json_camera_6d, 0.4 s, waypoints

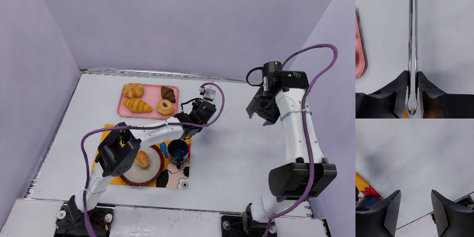R 298 -1 767, 21 26 94, 80 51 -32, 46. L 107 -18 942, 26 -39 88, 95 28 -16, 15. Camera 879, 3 -56 -83
{"right": {"position": [0.298, -0.001, 0.767], "rotation": [0.563, -0.820, 0.105, 0.800, 0.507, -0.321], "gripper": 0.046}, "left": {"position": [0.107, -0.018, 0.942], "rotation": [0.185, -0.876, -0.446, 0.947, 0.281, -0.159], "gripper": 0.015}}

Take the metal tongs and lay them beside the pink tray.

{"right": {"position": [0.298, -0.004, 0.773], "rotation": [0.560, -0.821, 0.106, 0.800, 0.503, -0.327], "gripper": 0.046}, "left": {"position": [0.076, -0.051, 1.000], "rotation": [0.168, -0.885, -0.434, 0.962, 0.243, -0.123], "gripper": 0.000}}
